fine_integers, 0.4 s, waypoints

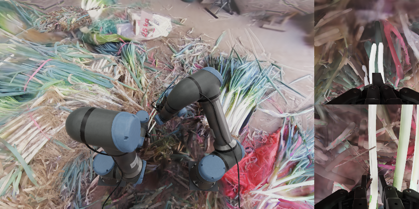R 513 -3 64, 10 24 -97, 37 89 26, 20. L 254 121 155, 4 9 -100, 40 91 10, 1. Camera -196 -19 1244, 55 4 -83, 5 -100 -1
51347,-349,6407,5912,30051,3933,1961,25378,12092,15525,6435,30537,1517,54

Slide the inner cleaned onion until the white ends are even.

51411,-160,6292,5987,30405,2534,1942,25384,12096,15504,6436,30537,1498,0
